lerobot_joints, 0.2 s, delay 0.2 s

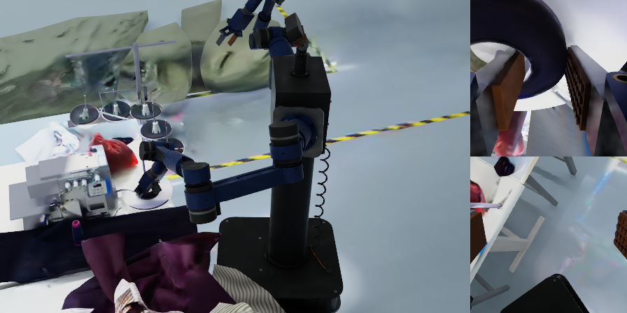R joints 98 -42 -148 -56 -145 -81, 246 -513 463, 56 -4 -83, -55 -76 -34, 75. L joints 8 48 -91 105 -38 -34, 531 121 135, 41 -38 -83, 62 78 -5, 26. Torso joints 0. Base. Camera 149 1747 1417, 2 -83 -56, -100 -2 0
{"right_j1.pos": 98.0, "right_j2.pos": -41.5, "right_j3.pos": -148.3, "right_j4.pos": -56.5, "right_j5.pos": -145.2, "right_j6.pos": -81.3, "right_grip.pos": 100, "left_j1.pos": 8.4, "left_j2.pos": 47.7, "left_j3.pos": -91.1, "left_j4.pos": 105.0, "left_j5.pos": -37.7, "left_j6.pos": -34.5, "left_grip.pos": 35, "t1.pos": 0.0, "forward.pos": 0.0, "left.pos": 0.0, "turn_left.pos": 0.0}

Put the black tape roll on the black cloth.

{"right_j1.pos": 98.0, "right_j2.pos": -41.5, "right_j3.pos": -148.3, "right_j4.pos": -56.5, "right_j5.pos": -145.2, "right_j6.pos": -81.3, "right_grip.pos": 100, "left_j1.pos": 7.4, "left_j2.pos": 47.0, "left_j3.pos": -91.1, "left_j4.pos": 103.1, "left_j5.pos": -38.2, "left_j6.pos": -33.1, "left_grip.pos": 0, "t1.pos": 0.0, "forward.pos": 0.0, "left.pos": 0.0, "turn_left.pos": 0.0}
